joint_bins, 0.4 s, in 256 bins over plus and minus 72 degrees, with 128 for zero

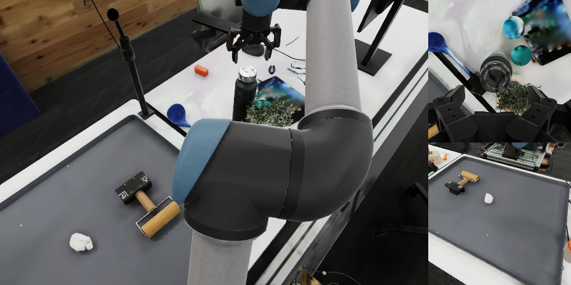R joints -237 -51 43 -82 -90 -17, 522 -564 309, 0 0 -100, -64 -77 0, 85. Camera 153 2 812, 39 -44 -81, -74 -67 0

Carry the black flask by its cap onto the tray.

128 128 131 125 128 128 255
